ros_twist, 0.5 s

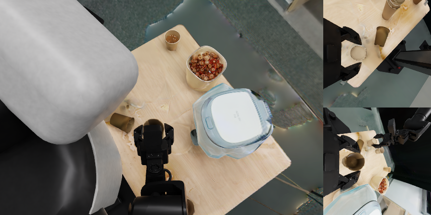R 215 14 212, 37 64 -67, 87 -50 0, 70. L 141 268 56, -26 -26 -93, -71 71 0, 71. Camera 130 -164 1041, 16 25 -95, 83 -55 0

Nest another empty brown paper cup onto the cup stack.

right_twist: {linear: {x: 0.001, y: 0.000, z: -0.123}, angular: {x: -0.01, y: -0.01, z: 0.00}}
right_gripper: {position: 0.058}
left_twist: {linear: {x: 0.000, y: 0.000, z: 0.001}, angular: {x: 0.00, y: 0.00, z: 0.00}}
left_gripper: {position: 0.040}
